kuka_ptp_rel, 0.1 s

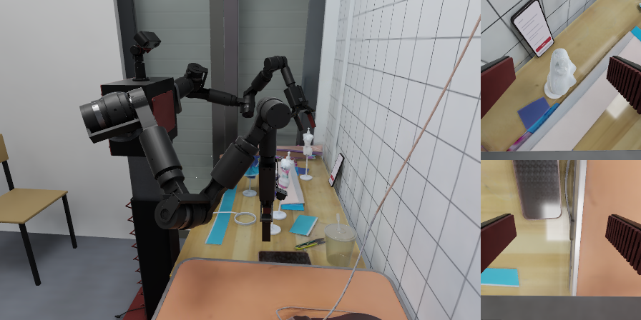R joints -69 60 126 -112 45 143 15, 445 -438 136, 2 0 -100, 0 -100 0, 86. L joints 24 56 -71 -85 -62 95 -8, 627 273 263, 38 -36 -85, -69 -72 0, 86. Camera 448 -1217 640, -9 93 -34, 99 10 0

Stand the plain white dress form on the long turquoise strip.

L: GRIP(84.3)
